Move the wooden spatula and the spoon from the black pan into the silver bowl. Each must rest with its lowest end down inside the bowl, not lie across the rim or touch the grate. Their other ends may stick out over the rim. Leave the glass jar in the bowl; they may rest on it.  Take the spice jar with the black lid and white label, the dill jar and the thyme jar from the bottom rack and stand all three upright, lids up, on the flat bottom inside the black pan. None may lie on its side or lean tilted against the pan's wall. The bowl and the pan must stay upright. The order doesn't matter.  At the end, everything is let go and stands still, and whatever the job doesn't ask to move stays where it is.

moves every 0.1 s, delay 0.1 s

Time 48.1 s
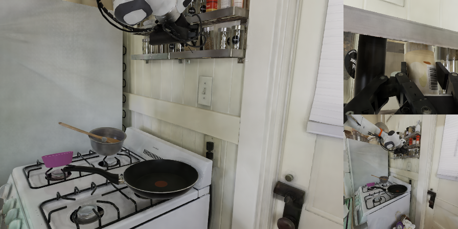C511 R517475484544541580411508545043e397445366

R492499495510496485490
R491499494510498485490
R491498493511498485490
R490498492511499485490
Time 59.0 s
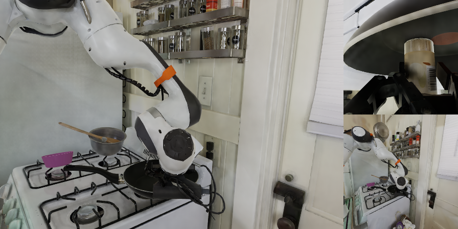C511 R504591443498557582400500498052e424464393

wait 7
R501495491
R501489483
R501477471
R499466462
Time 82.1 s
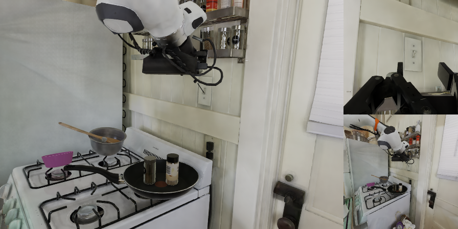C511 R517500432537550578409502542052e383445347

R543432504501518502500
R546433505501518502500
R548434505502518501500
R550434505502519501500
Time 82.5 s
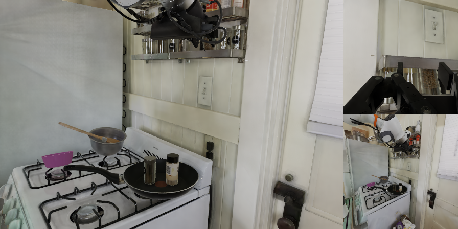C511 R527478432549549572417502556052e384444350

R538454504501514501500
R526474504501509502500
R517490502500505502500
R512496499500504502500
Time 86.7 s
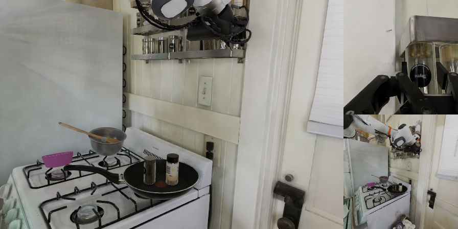C511 R555477452558548565425500566042e408449370

R500500499500500500460
hold
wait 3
R497499498502498498490
R494498496504496495490
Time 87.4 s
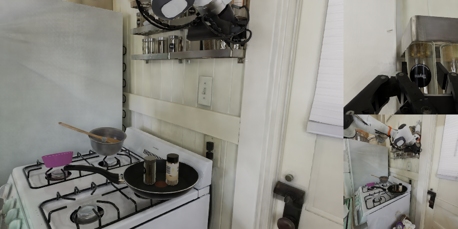C511 R555477452558548565425500566042e408449370

R490497493506493491490
R486497488508491489490
R483495486509490486490
R479494485509489485490
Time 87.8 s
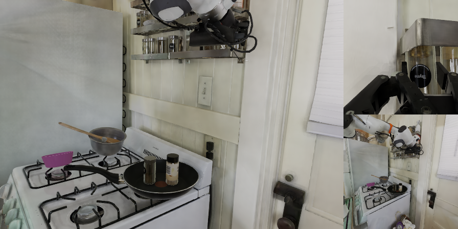C511 R555476451558537572421502562042e408448370

R477494485508488485490
R474493485509488484490
R475494485509490484490
R475494485510492483490
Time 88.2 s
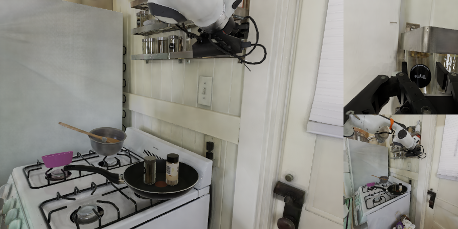C511 R552475449555521581416510554042e406448367

R476496486511494483490
R477496486512495483490
R477496487512497484490
R478496487512498485490
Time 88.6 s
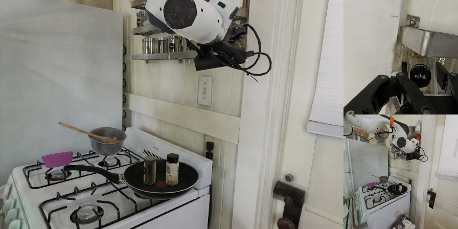C511 R549474447553501585416519552042e405447365

R478491487508498490490
R477486486505498494490
R471476481502498498490
R464468475500499501490
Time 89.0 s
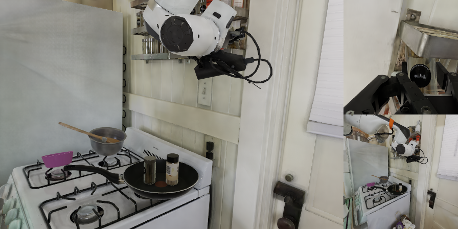C511 R547473445552490585418523553042e403446363

R461472474498499503490
R461480477497498505490
R464489482497498507490
R469496486497498507490
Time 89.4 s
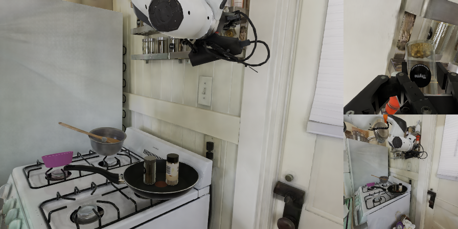C511 R542464439552490585419525553041e396445358

R474500489497498507490
R476502491498498506490
R478502492498498506490
R478501492498498506490
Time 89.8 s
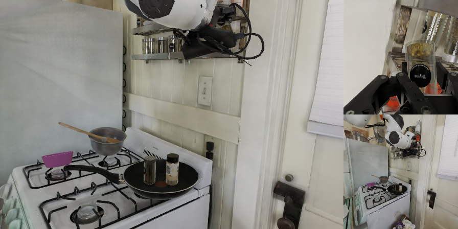C511 R538462436553493585418523552041e391444355

R479500492497498506490
R480500493498498505490
R482501494498498504490
R484503496499499504490
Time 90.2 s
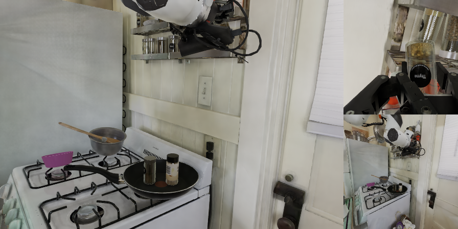C511 R536461434552495585417522552041e389444354

R486504497499499504490
R487504497499499504490
R487504498499498504490
R488502498499499503490
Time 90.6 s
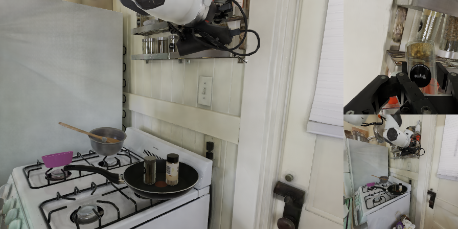C511 R535462434552497585417522551041e388444353

R491501498
R494500499
R498501500
hold
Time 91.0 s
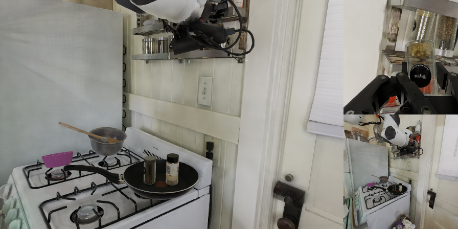C511 R532462433551498586416520551041e386444352

R502501501
R503501501
R503500501
R503500501
R503500501
R503500501
R503500501
R503500501
R503500501
R503499501
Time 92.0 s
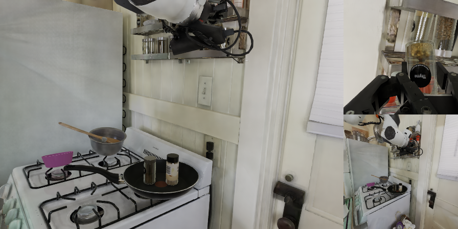C511 R531463433551498586416520551041e385444352

R502499500
R502498500
R502498500
R501498500
hold
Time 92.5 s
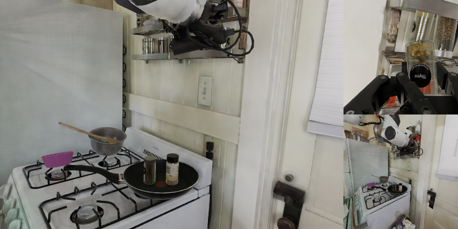C511 R532462433551498586416520551041e386444352

hold
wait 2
R494514499498497502490
R488528499496495503490
R482540498494493505490
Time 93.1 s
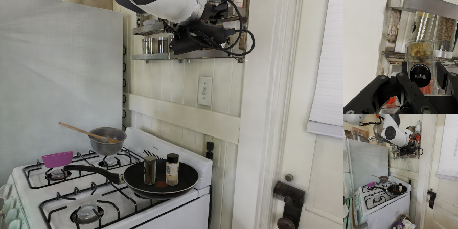C511 R532464434551500586416521550041e386444352

R476547497495491506490
R472548497495490506490
R475537497497492505490
R474536497497492505490
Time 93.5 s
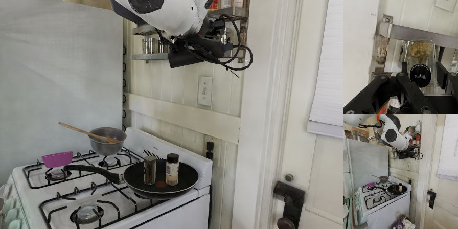C511 R529476433546509588412521543041e386444352

R472538497496491506490
R469542497496490506490
R473534496497491506490
R472535497497492506490
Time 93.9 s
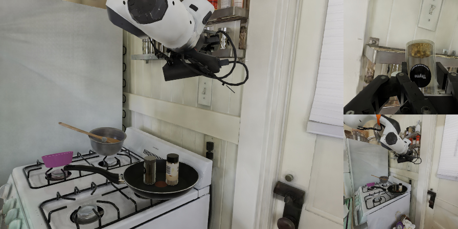C511 R524488433539516590409519536041e387444352

R472537497497491506490
R470542497496490506490
R474535497497492506490
R474536497497492506490
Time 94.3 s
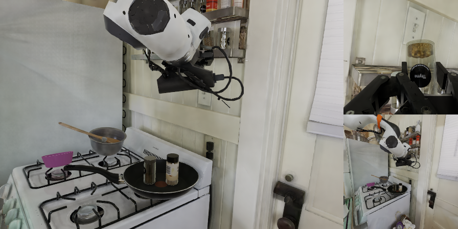C511 R519499432532524592406517529041e387444352

R472537498497491506490
R470541498496491507490
R474534498498492506490
R473535497497492506490
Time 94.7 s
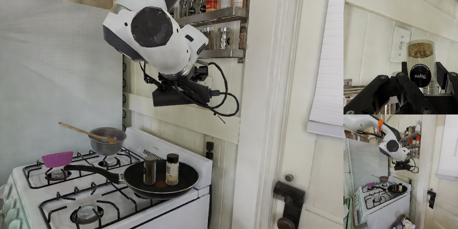C511 R514511431525531592403514522041e389444353

R472536497497491506490
R470541497496491506490
R474533497498492505490
R474534498498492505490
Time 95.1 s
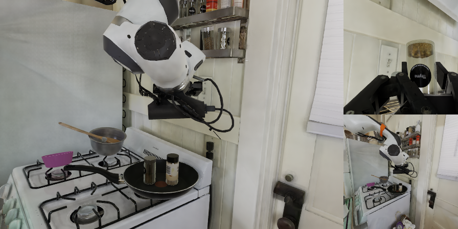C511 R508522431517537591402510515041e391444354

R474536497497492504490
R472541497497491504490
R476534497498492503490
R477535497499493503490
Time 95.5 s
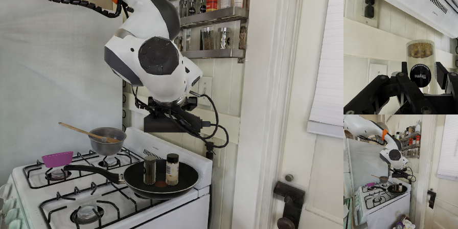C511 R504534430510543590401505509041e395445356

R478538498499493503490
R477542498499493503490
R480535498500493502490
R482536498500494501490
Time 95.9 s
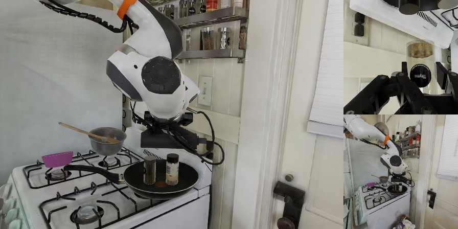C511 R500545430505547588400502504041e400445358

R484538499501495501490
R484542499501495501490
R486533500502496501490
R489534502503498500490
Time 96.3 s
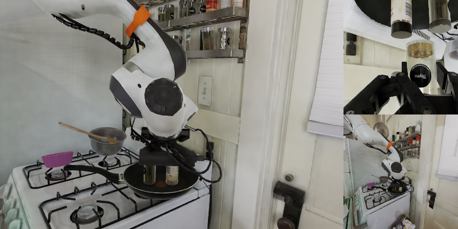C511 R497558429500551586400500500041e406447362

R492535503505499499490
R494539503505499499490
R494532503505499499490
R496533503504499499490
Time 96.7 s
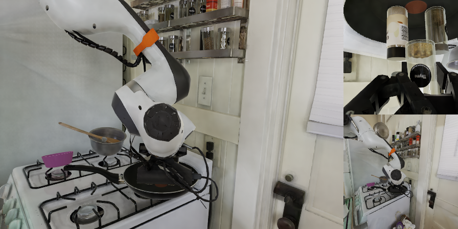C511 R496570429499551586400499499041e414450366

R498529503504499499490
R500526504505499499490
R500523504505500499490
R501519504505500498490
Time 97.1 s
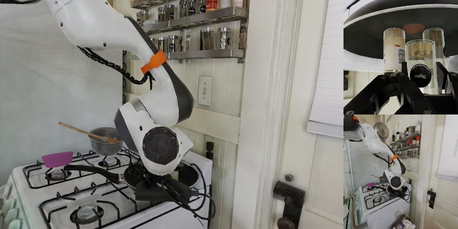C511 R495581428498551586400498498041e421454370

R501513504505500498490
R500509504505500498490
R500505504505500498490
R500503504504500498490
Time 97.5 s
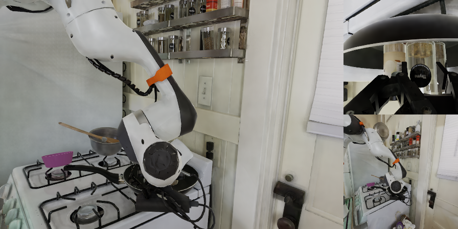C511 R495588428498551586400498498041e426457372

R500503504504500498490
R499503504505500498490
R499503504505500498490
R499501504505500499490
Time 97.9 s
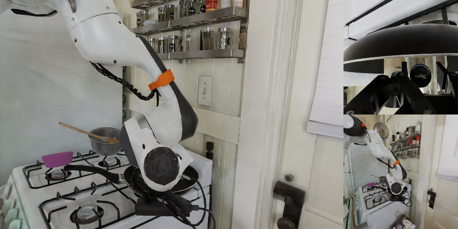C511 R495590428497551586400499498041e428459374

R499498504505501499490
R500495504505501498490
R499495504504501498490
R498495504504500498490
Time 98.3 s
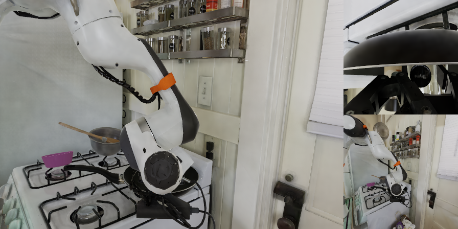C511 R495592428497551586400499498041e429460374

R498495503504500498490
R498495503503500499490
R498496501
R498497500
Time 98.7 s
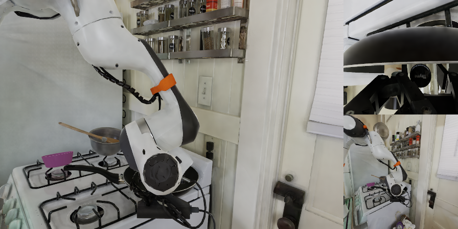C511 R496591429498549587400500498041e429460374

R497498500
R497498500
R497499500
R498499500
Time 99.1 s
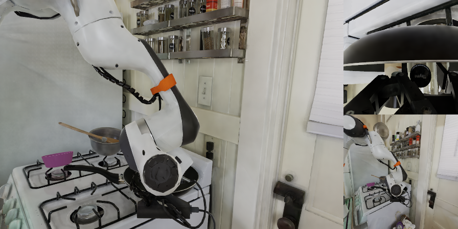C511 R495591429498548588400500498041e429460374

R498498499
R499498499
R499498500
R500498500
R500498500
R500498500
R500498500
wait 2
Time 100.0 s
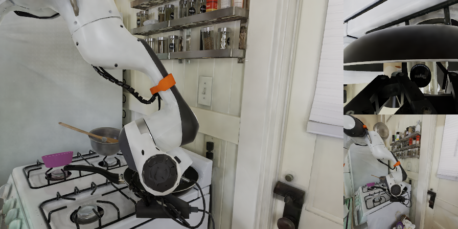C511 R495590429498548588400500498041e429459374

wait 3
R500503499
R500504499
R500504499500500500514
R501504500500500500514
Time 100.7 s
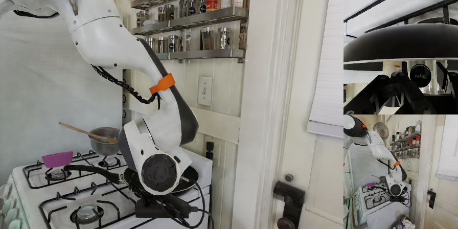C511 R495590429498548588400500498041e429459374

R501504500500500500514
R501504500500500500510
R501504500
R501504500
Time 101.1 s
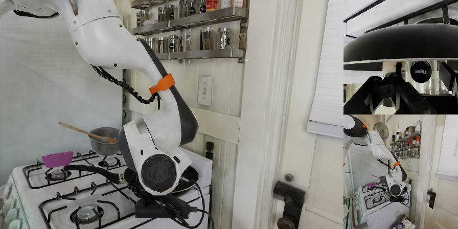C511 R495590429498548588400500498056e429459374

R501504500
R501504500
R501504500
R501504500
R501503500
R502496492
R502488485
R502475473
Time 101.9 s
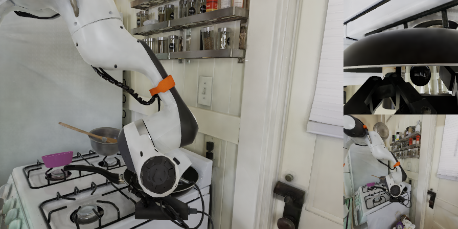C511 R495591429498548588400500498056e429459373

R500463463
R498443464
R495427469
R492416478
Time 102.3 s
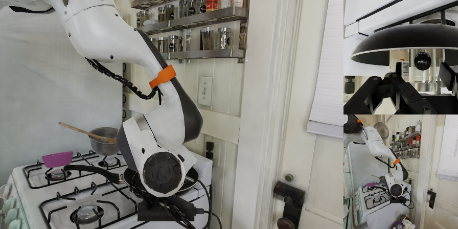C511 R498584419499548588400502498056e425456369

R489410483
R487409486
R486411485
R486436488
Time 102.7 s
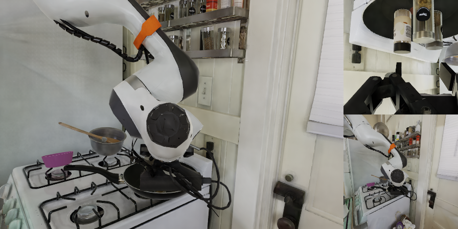C511 R499560414499548588400502497056e411449360

R486462492
R486485495499501503500
R487498497499500504500
R490501497498500504500
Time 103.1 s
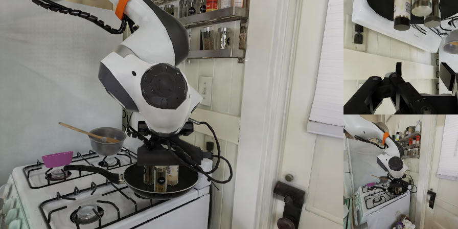C511 R498547413500546589400503498056e400446355

R492500497498500503500
R495497497
R497496498
R498496499
